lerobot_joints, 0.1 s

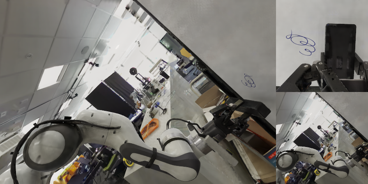R joints 6 39 -9 -117 -129 110 74, 688 -214 29, 65 -76 1, 1 0 -100, 49. Camera 294 -439 383, 55 83 -7, 52 -41 -75
{"j1.pos": 5.6, "j2.pos": 39.1, "j3.pos": -9.1, "j4.pos": -117.3, "j5.pos": -128.5, "j6.pos": 109.8, "j7.pos": 73.5, "grip.pos": 56}

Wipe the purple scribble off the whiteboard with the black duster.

{"j1.pos": 4.6, "j2.pos": 39.6, "j3.pos": -9.7, "j4.pos": -115.8, "j5.pos": -129.4, "j6.pos": 111.3, "j7.pos": 73.6, "grip.pos": 10}
